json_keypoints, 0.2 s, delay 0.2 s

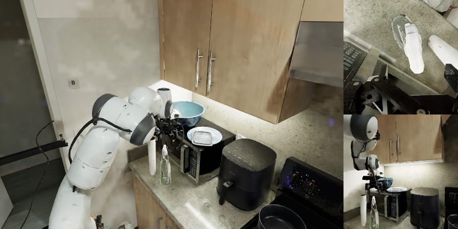R 614 196 295, 4 2 -100, -41 91 0, 81. Camera -134 -590 986, 65 64 -42, 70 -71 0
{"arm": {"points": [608.7, 193.8, 415.3, 634.6, 149.5, 295.6, 592.7, 241.8, 295.3]}}

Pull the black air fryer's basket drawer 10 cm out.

{"arm": {"points": [602.0, 132.7, 473.0, 630.8, 87.4, 354.3, 597.1, 182.9, 352.9]}}
